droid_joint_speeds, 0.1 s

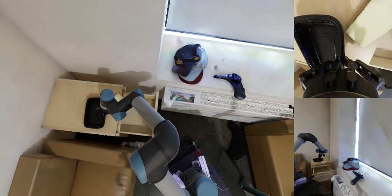R joints -174 -41 80 -128 -70 39, 690 300 29, -7 35 -94, -55 -80 -25, 8. Camera 377 134 1226, 21 -12 -97, -51 -86 0

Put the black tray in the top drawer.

[0.00, -0.10, -0.03, 0.13, 0.00, 0.00, 0.99]
